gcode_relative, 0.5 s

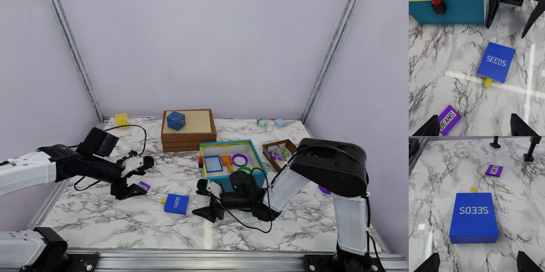R 192 14 40, 16 91 -38, 99 -17 0, 72. L 209 194 129, 25 -62 -75, -96 -24 -11, 71. Camera -180 1 658, 76 -1 -64, 0 -100 1

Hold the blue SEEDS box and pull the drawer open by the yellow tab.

T1 G91 G1 X-0.2 Y-0.3 Z-0.9 A-0.2 B0.1 C0.0 S71.2
T2 G91 G1 X-0.6 Y0.8 Z-0.7 A0.1 B0.3 C0.2 S71.9
